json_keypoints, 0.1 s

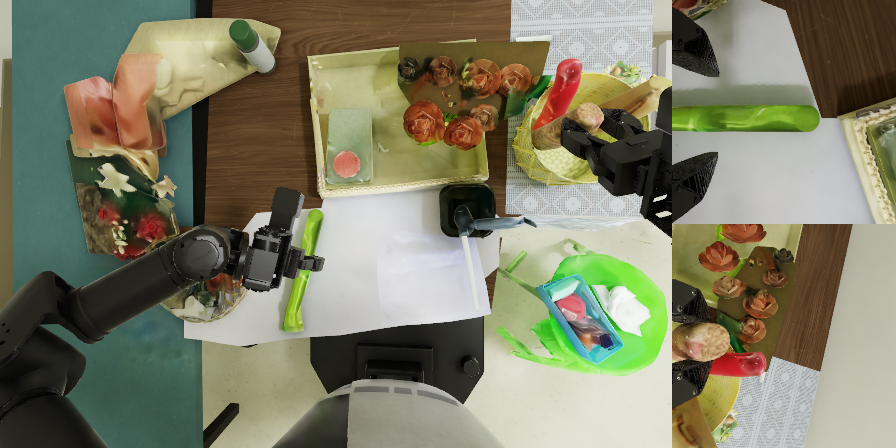R 478 -293 280, 64 18 -75, 29 -96 2, 31. L 248 209 93, -1 0 -100, -26 -97 0, 75. Camera 303 -6 934, 2 15 -99, 0 -99 -15
{"right": {"points": [401.1, -313.9, 369.9, 470.5, -268.3, 279.6, 485.3, -317.0, 280.7]}, "left": {"points": [249.0, 209.0, 213.1, 235.6, 163.5, 93.1, 260.0, 255.2, 93.1]}}

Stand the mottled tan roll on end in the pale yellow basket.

{"right": {"points": [399.5, -309.8, 356.8, 468.7, -267.7, 265.2, 483.3, -312.0, 267.8]}, "left": {"points": [249.0, 208.9, 213.1, 235.4, 162.8, 93.1, 260.1, 255.9, 93.2]}}
